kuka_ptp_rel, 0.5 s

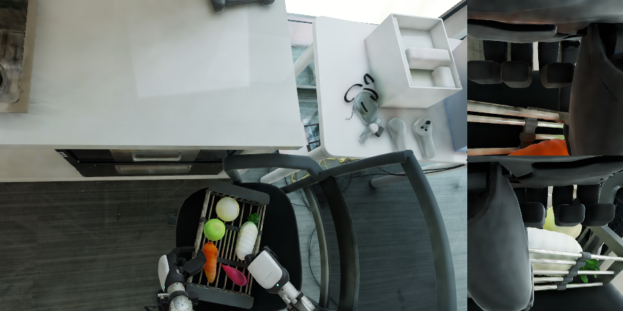R joints 11 -40 1 12 -98 5 -37, 169 -212 -225, 45 -20 -87, -68 -71 -19, 5, tips -7 -96 191, -11 -120 198, 2 -82 117, 27 -85 124, 49 -87 125. L joints -42 2 -39 38 -33 14 26, 253 -32 -226, 43 -80 -41, -54 -60 59, 10, tips -29 -91 198, -31 -112 204, -24 -74 121, -47 -79 116, -69 -87 112. Camera 343 112 845, 15 -31 -94, -30 -92 26

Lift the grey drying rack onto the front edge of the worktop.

R: PTP_REL {A1 7.77, A2 -5.97, A3 1.09, A4 -11.61, A5 5.48, A6 3.98, A7 5.09}
R: GRIP(0.0)
L: PTP_REL {A1 3.53, A2 4.81, A3 0.47, A4 -17.68, A5 -3.02, A6 10.77, A7 5.88}
L: GRIP(0.0)
